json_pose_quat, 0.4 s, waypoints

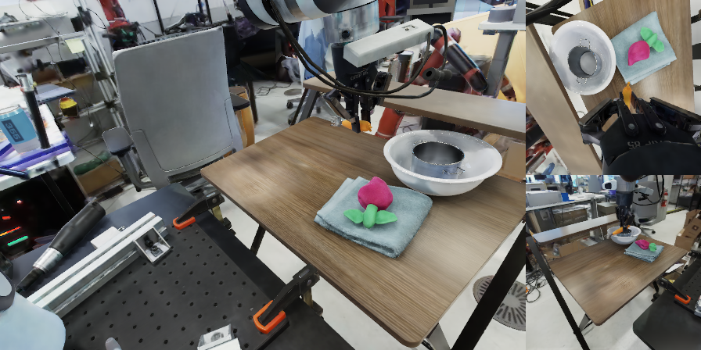R 644 30 145, 9 -8 -99, -96 26 -11, 20. Camera 187 -326 419, 42 72 -55, 80 -58 -14
{"arm": {"position": [0.644, 0.030, 0.145], "rotation": [0.010, -0.605, 0.794, -0.059], "gripper": 0.020}}

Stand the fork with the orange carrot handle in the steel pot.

{"arm": {"position": [0.724, -0.137, 0.194], "rotation": [-0.156, -0.605, 0.726, -0.287], "gripper": 0.000}}
